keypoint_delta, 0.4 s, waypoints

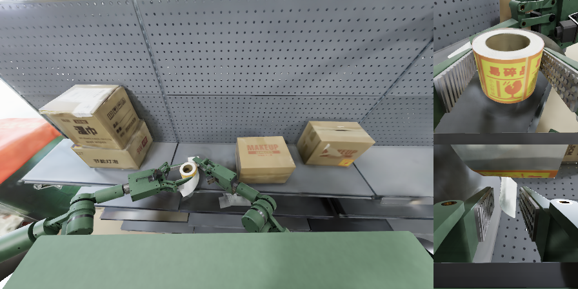R -103 556 398, -74 21 64, -16 -98 14, 28. L -139 539 338, 85 26 46, 48 0 -88, 67. Base. Head 0 49. Camera 609, -2 74 67, 100 2 0

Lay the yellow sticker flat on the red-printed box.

R500500500495473504504528497 L500500500498500505503500495 B500500500
